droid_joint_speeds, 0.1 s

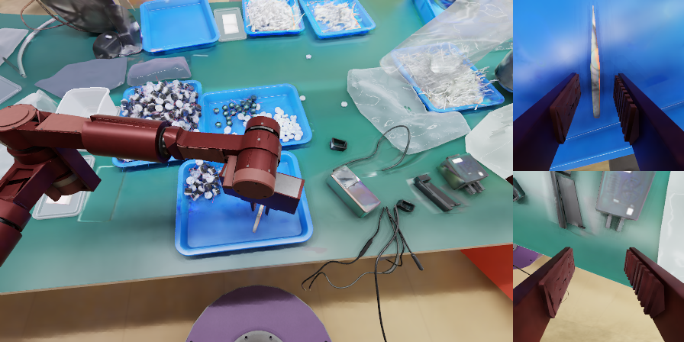R joints 56 21 -39 -98 102 87 -6, 437 -562 155, 0 -1 -100, 50 -87 1, 43. L joints -8 93 1 -95 -80 91 -80, 410 -7 38, 1 0 -100, -31 -95 0, 27. Base. Head 0 60. Camera 185 0 610, 50 1 -87, 0 -100 -1

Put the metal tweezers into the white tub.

[0.00, 0.00, 0.00, 0.00, 0.00, 0.00, 0.00, 0.54, 0.10, -0.01, 0.10, 0.03, 0.10, -0.09, 0.02, 0.72, 0.000, 0.000, 0.00, 0.00, 0.00]
